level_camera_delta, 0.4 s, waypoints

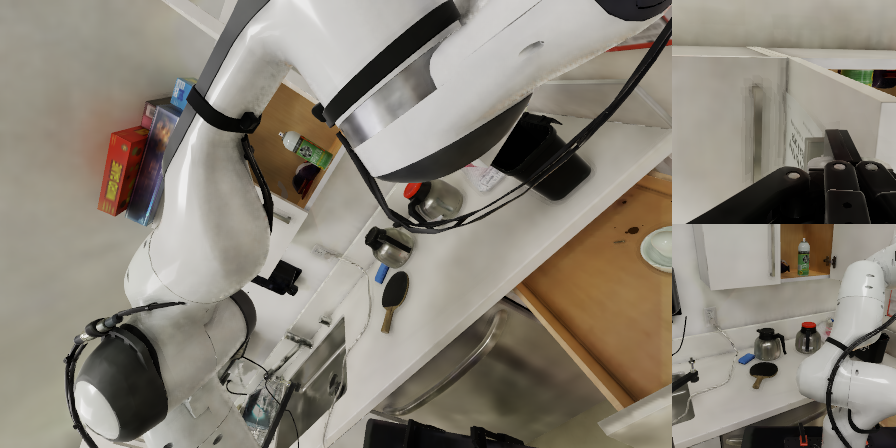R 24 110 482, -26 10 96, -97 3 -26, 0. Camera 599, -40 24 88, 52 86 0

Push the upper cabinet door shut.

R477497564496497502499
